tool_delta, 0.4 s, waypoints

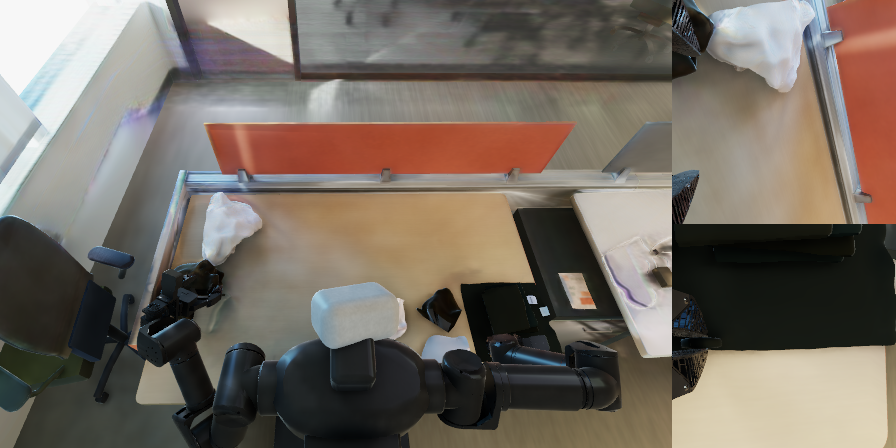R 609 1344 319, 38 92 5, 3 4 -100, 9. L -409 1108 512, 32 57 76, 92 1 -39, 92. Camera 1366, 1 83 55, 100 -1 0

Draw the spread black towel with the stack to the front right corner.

R497529498498500501491
